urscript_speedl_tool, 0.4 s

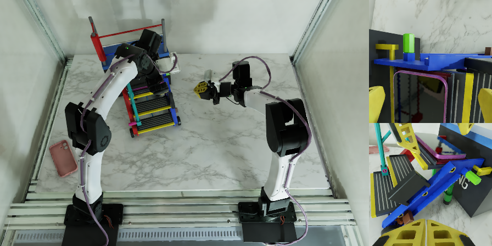R 51 781 597, -96 24 14, 11 -14 98, 0. L -89 742 630, 24 88 42, 30 34 -89, 87. Camera 946, 0 87 50, 100 -1 0

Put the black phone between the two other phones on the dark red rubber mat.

speedl(in_tool([0.000, 0.000, 0.000, 0.00, 0.00, 0.00]), a=5) # right
rq_move(255) # right
speedl(in_tool([0.018, 0.095, -0.047, 0.03, -0.03, 0.04]), a=5) # left
rq_move(14) # left
